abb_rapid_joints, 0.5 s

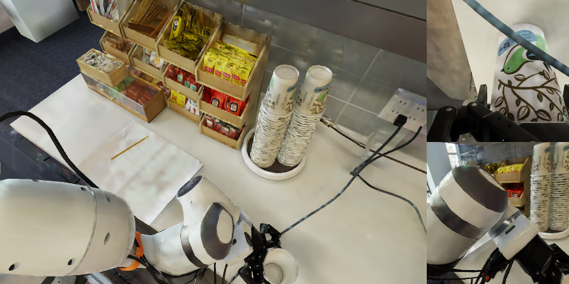R joints -83 16 32 -126 -100 149 120, 367 -535 74, 5 -73 -68, 100 7 0, 88. Camera 170 -472 836, 47 32 -82, 57 -83 0
MoveAbsJ [-83.3,15.8,31.9,-126.4,-100.2,149.4,119.7], vmax, fine, tool0;
g_MoveTo 87.7;

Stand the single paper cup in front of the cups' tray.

MoveAbsJ [-83.4,15.6,31.9,-126.5,-100.0,149.9,119.8], vmax, fine, tool0;
g_MoveTo 80.1;
